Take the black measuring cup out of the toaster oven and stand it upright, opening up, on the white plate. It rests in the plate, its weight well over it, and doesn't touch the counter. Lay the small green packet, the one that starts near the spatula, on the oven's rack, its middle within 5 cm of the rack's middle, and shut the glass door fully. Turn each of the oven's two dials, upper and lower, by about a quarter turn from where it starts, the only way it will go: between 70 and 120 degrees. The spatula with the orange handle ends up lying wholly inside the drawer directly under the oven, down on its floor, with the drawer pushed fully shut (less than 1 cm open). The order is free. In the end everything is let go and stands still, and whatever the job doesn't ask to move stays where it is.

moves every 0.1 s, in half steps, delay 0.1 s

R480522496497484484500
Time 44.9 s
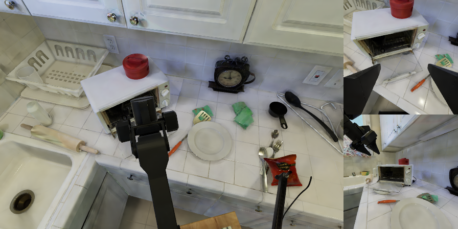C554 R478636342482567572597499525086

R465542491496470469500
R443566481494448452493
R435580475493438442493
R432584470493432439500
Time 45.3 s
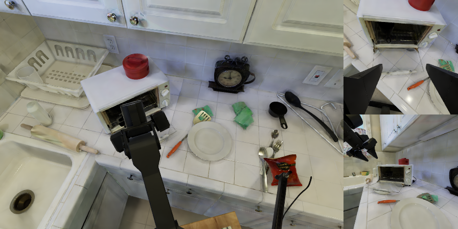C554 R469645340481574565585479549078

R435582464493432439500
R443578457495430440491
R447576453496426442491
R452572449497426443500
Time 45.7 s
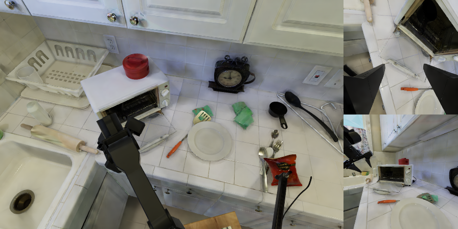C554 R455660333485584552536456582070

R455570447499426445500
R460566444497424446491
R468564443498424448492
R473564443498424448496
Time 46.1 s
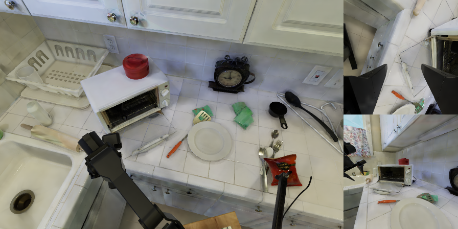C554 R445674322492590543472456586062

R477562445498426450500
R483562454500432455493
R486564461499434457500
R490572471499440460494
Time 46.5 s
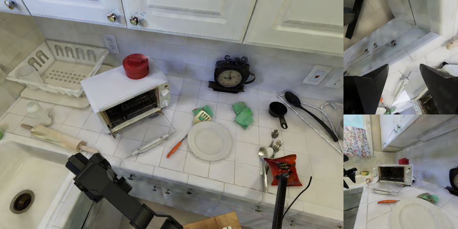C554 R439687311501592540423476558053

R493574480500446465500
R500584497500458473500
R507594510500468479500
R511608530501482489500
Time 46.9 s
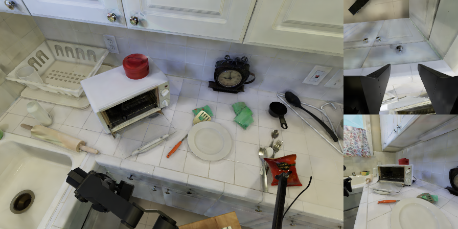C554 R438704307508591541404496528049

R512616546502494496500
R511614554
R507606550
R508588541
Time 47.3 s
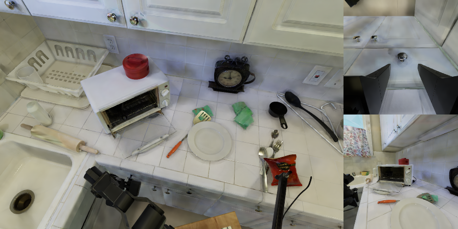C554 R440727315509591541403499523049

R510576534
R504550523
R502532514
R501514507500500500460
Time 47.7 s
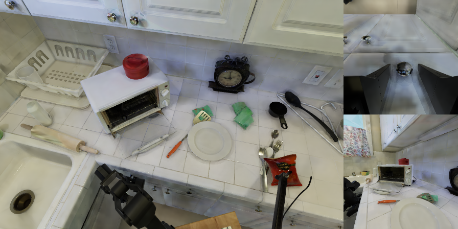C554 R442740321509591541403499523049

R501506504500500500460
R501502501500500500466
R500500503500500500473
R497498503500500500473
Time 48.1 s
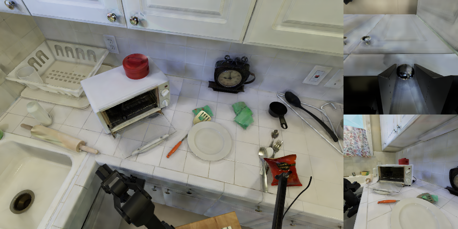C554 R442741321509591541403499523027

R499500501500500500473
hold
R494502476
R487502450
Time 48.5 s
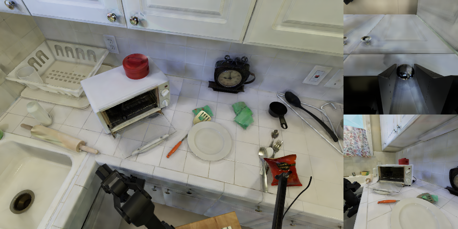C554 R442741321510591541403500523027

R482502417
R473500398
R473502390497498503490
R473500390
